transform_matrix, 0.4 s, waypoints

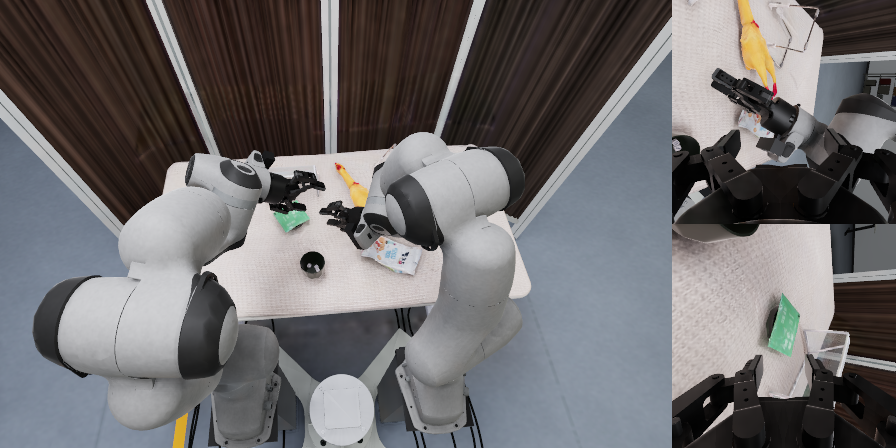R 464 0 95, 43 75 -50, 25 43 86, 43. L 407 41 283, 17 -77 -61, 13 -60 79, 85. Camera -192 21 1113, 52 -4 -85, -7 -100 0
right matrix: -0.865 0.251 0.435 0.464 0.502 0.435 0.748 0.000 -0.001 0.865 -0.502 0.095; gripper: 0.043
left matrix: 0.978 0.126 0.168 0.407 0.210 -0.601 -0.771 0.041 0.004 0.789 -0.614 0.283; gripper: 0.085

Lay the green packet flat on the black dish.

right matrix: -0.864 0.252 0.436 0.459 0.504 0.434 0.747 -0.004 -0.001 0.865 -0.502 0.101; gripper: 0.085
left matrix: 0.978 0.125 0.168 0.407 0.210 -0.601 -0.771 0.041 0.005 0.789 -0.614 0.283
